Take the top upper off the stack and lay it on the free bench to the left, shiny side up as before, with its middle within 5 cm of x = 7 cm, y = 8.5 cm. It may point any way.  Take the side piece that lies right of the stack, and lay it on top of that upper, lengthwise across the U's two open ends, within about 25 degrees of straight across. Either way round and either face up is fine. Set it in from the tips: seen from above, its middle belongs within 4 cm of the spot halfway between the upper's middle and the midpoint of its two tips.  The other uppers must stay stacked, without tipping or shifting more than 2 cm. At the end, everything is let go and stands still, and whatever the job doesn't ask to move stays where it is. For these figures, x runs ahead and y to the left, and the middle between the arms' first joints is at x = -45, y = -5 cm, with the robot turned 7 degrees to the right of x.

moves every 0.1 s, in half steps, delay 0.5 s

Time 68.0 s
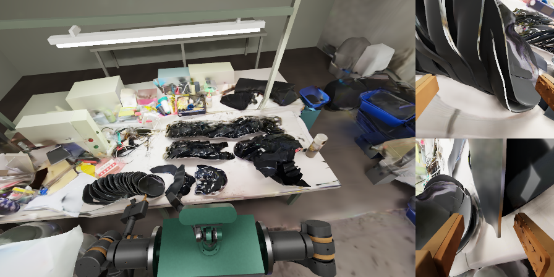C550 R434793372451553569547583470036e547758315 L388781367495535594593467517072e407767224

R509490487
R504486493
R504478493
R504474493
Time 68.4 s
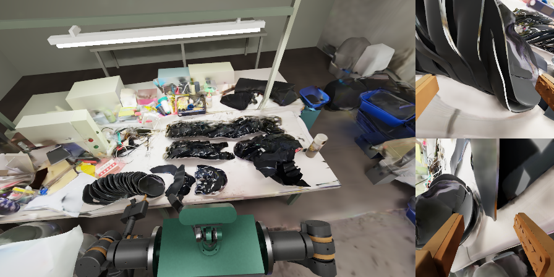C550 R436790368451553569547583470036e550760315 L388781367495535594593467517072e407767224

R504474493
R505476495
R501486498
hold
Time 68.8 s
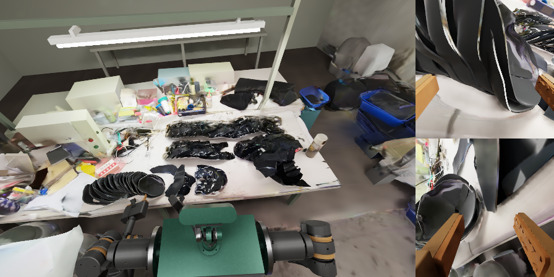C550 R438787366451553569547583470036e551761314 L388781367495535594593467517072e407767224

hold
hold
hold
hold
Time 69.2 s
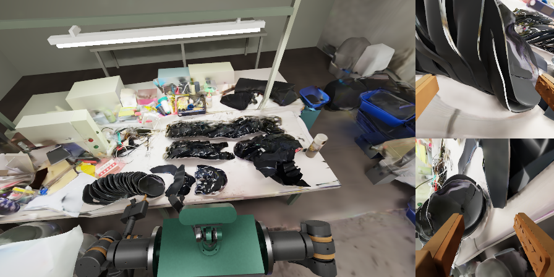C550 R439782364451553569547583470036e551761314 L388781367495535594593467517072e407767224

hold
hold
hold
hold
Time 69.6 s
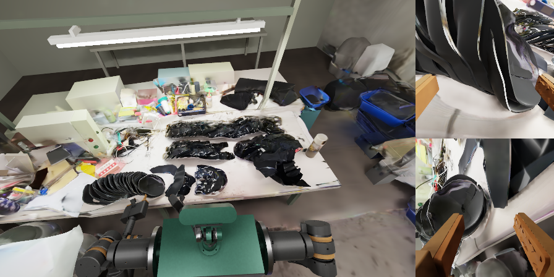C550 R439782364451553569547583470036e551761314 L388781367495535594593467517072e407767224

hold
hold
hold
hold
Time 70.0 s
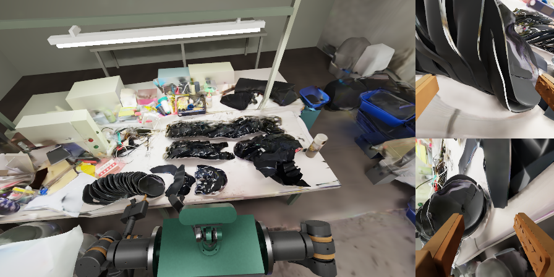C550 R439782364451553569547583470036e551761314 L388781367495535594593467517072e407767224

done
